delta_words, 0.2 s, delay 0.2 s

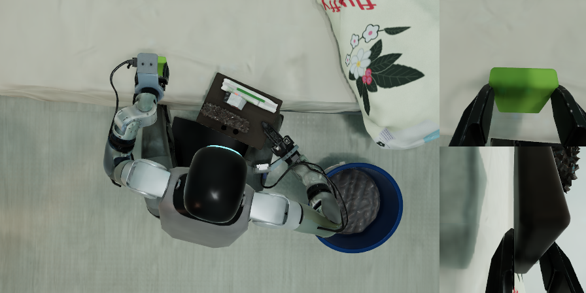R 112 1366 18, -65 3 76, 0 -100 4, 20. L -184 1308 179, 5 63 78, 100 0 -7, 50. Camera 1895, -1 100 -3, 100 1 0

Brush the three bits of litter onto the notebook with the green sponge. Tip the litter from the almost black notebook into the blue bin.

R right 44 up 30 near 1 tipaway 1 cw 21 close 20 L left 4 up 3 away 2 ccw 1 close 40
